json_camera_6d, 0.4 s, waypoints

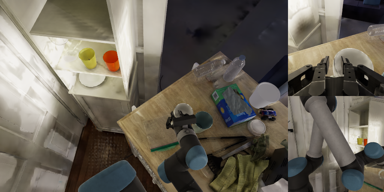R 154 87 931, -11 -47 88, 98 -18 2, 26. Camera 997, 0 -45 -89
{"arm": {"position": [0.154, 0.087, 0.931], "rotation": [-0.153, -0.863, -0.481, 0.983, -0.185, 0.019], "gripper": 0.026}}

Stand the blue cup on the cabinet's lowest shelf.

{"arm": {"position": [0.190, 0.166, 0.847], "rotation": [-0.134, -0.866, -0.481, 0.984, -0.175, 0.040], "gripper": 0.026}}
